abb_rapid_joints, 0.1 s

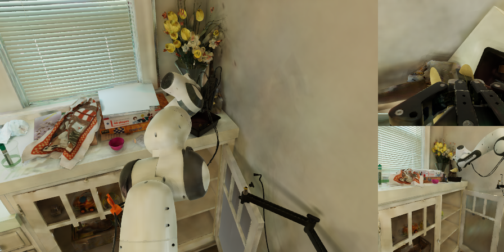R joints -32 53 -17 -51 -32 143 -44, 654 -669 135, 16 -78 -60, -37 51 -77, 4. Camera -123 -2 718, 67 -46 -58, -57 -82 0
MoveAbsJ [-31.9,52.8,-17.4,-51.1,-31.8,142.8,-43.9], vmax, fine, tool0;
g_MoveTo 4.2;

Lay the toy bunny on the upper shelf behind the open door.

MoveAbsJ [-30.8,46.0,-17.5,-58.8,-32.3,142.6,-44.9], vmax, fine, tool0;
g_MoveTo 0.0;
